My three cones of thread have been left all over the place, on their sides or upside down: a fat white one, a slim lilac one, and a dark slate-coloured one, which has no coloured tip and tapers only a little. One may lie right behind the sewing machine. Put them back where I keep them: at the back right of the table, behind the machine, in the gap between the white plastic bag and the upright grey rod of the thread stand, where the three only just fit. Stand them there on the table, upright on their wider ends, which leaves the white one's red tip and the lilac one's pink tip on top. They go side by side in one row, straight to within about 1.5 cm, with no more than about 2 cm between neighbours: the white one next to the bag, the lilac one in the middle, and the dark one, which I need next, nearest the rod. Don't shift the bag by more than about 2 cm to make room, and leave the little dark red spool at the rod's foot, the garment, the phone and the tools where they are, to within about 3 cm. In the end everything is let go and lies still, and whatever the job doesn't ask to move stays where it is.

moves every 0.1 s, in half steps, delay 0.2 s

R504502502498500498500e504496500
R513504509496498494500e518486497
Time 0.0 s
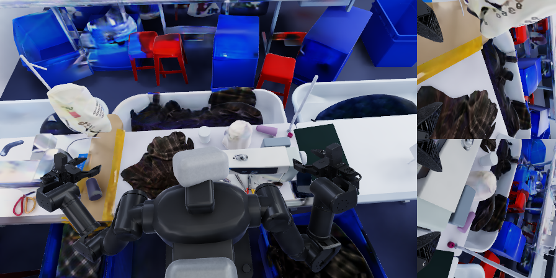C560 R601746370466559574590498543093e595758273 L352783380537557573590497457093e393762279

R525510518493494487500e534470497
R536514529489492481500e550454496
R543516539488488477500e564436501
R544518550486486473500e572422508
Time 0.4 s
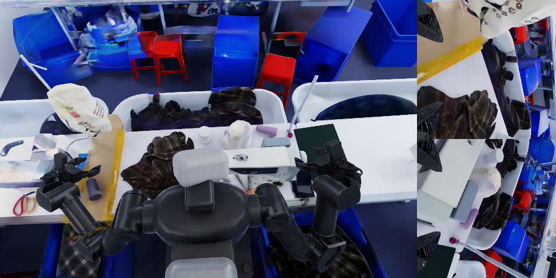C560 R606747374470564570588491546093e601752273 L352783380537557573590497457093e393762279

R543522562484486471500e575410518
R534524573486482471500e574400532
R525528584488480471500e567394545
R515532593488480473500e559390561
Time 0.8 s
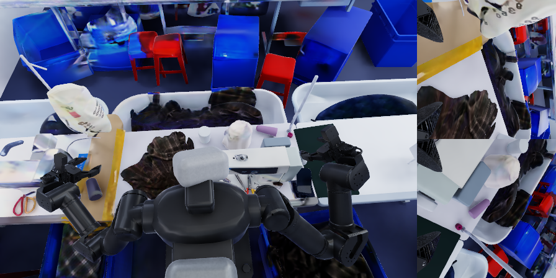C560 R614750387477575562579477557093e615734277 L352783380537557573590497457093e393762279

R500538600490480477500e548392578
R486544605492480479500e533400591
R472552604493482483500e518410600
R460556603497484486500e506422605
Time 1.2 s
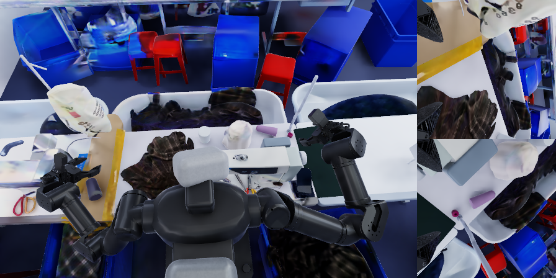C560 R615755406482581556567468567093e624716289 L352783380537557573590497457093e393762279

R452560597497486488500e494436606
R445560588499488492500e484452603
R444558580500492494500e477468594
R449554566500494496500e473476582
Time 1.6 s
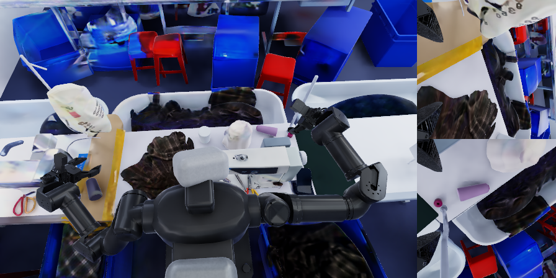C560 R606765428483582554555462574093e625701310 L352783380537557573590497457093e393762279

R454544555502494496500e475484566
R467536538e480492549
R480524519e488498527
R493510508e495500510
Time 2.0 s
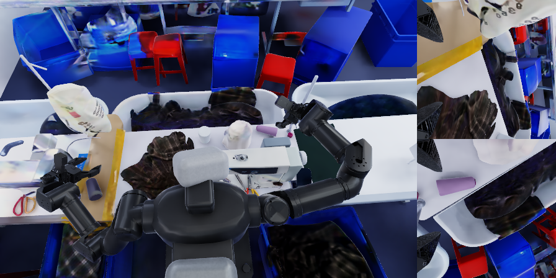C560 R594775443483582555551459576093e621696326 L352783380537557573590497457093e393762279

hold
hold
hold
hold
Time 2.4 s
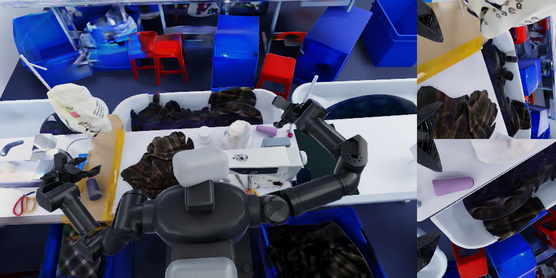C560 R594776444483582555551459576093e619696329 L352783380537557573590497457093e393762279

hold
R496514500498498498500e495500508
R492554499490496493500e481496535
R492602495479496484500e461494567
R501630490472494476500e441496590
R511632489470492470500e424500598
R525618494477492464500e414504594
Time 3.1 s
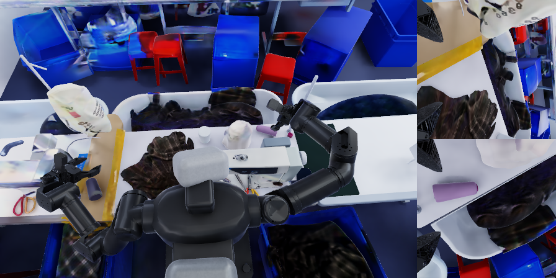C560 R591792444490589544544464582093e611695340 L352783380537557573590497457093e393762279

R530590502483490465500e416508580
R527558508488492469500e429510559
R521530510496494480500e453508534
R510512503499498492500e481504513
